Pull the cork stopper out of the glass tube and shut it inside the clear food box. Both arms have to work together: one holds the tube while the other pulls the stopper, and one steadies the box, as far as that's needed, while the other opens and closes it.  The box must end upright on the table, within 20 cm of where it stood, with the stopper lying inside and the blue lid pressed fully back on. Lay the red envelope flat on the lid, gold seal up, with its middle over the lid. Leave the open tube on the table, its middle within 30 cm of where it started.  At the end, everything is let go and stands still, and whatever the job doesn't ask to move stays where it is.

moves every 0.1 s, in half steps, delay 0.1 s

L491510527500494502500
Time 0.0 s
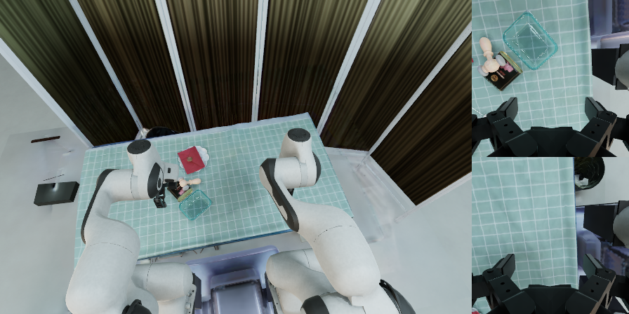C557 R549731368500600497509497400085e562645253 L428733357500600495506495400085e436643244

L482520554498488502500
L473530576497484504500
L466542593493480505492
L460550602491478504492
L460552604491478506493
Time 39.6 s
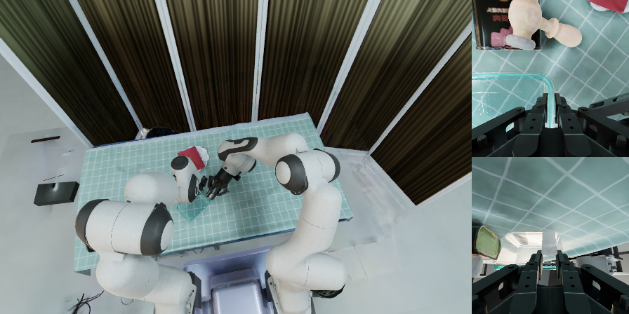C557 R466784380442557441571500430017e557665351 L455781385509599509570487570009e437639298

R492496499
R492496499
R494496499
R494496499
R496496499
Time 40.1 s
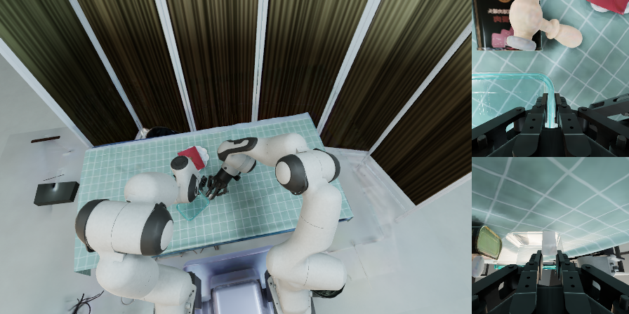C557 R465784380442557442570500429017e557665351 L454781385509599509570487570009e437639298

R496496499
R496496499
R496496499
R496494497
R494494497
R494492497
R493492495
R493498495
R493506495
R493512495
R491518494
R493518495
R493524497
R493530497
R493530497
R491536496
R493542497 L504496503
R492542499 L504496503
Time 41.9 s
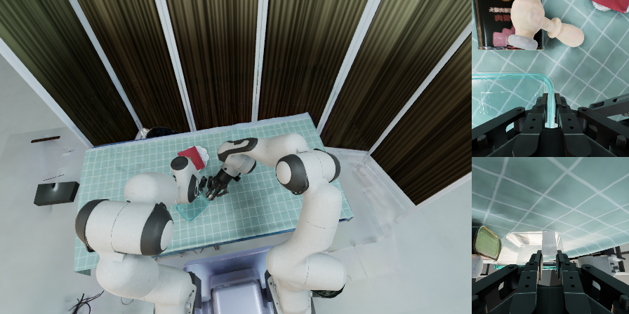C557 R465785379441556442570500429017e558665351 L454781384509599509570487570009e437639298

R492540499 L503496505
R492538500 L503496505
R492534500 L503494505
R492534500 L503494505
R492532500 L503494505
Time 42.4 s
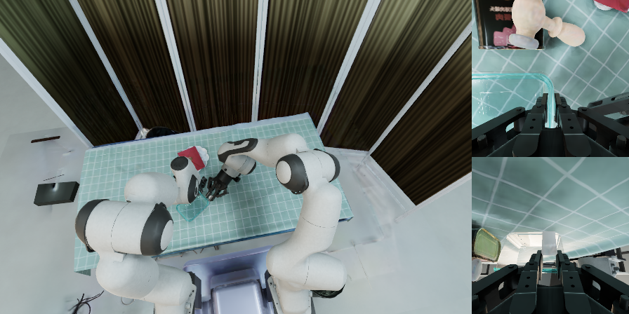C557 R465786379441556442570500429017e558666352 L454782384509599509570487570009e437639298

R492530500 L503494505
R492528500 L503494505
R492524500 L503494507
R492520500 L503494507
R492520500 L503494507
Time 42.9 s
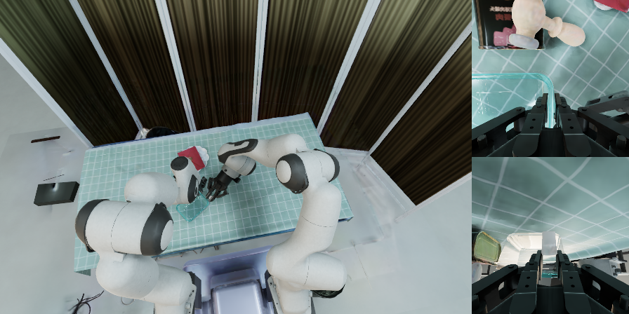C557 R465787379440556443570500428017e558667352 L454782384509599509570488570009e437639298

R494518501 L503494507
R495516503 L503496505
R499514506 L502498502
R500512508 L500498500
R504510511 L498500498
R506510513 L497488495
R508508514 L497480495
R509508516 L495472495
R508508514 L495474493
R510506512 L494472491
R510506512 L492472488
R512506514 L490474486
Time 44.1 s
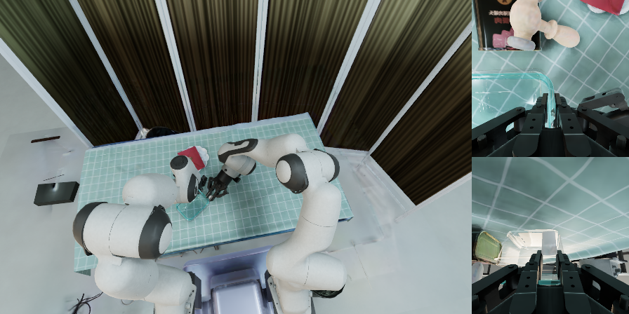C557 R465787379440556443570501428017e558667352 L454779385509599510570486570009e437638296

R513506517 L489474484
R513506517 L487476483
R514506515 L487484483
R514506515 L485490485
R514508515 L485494485
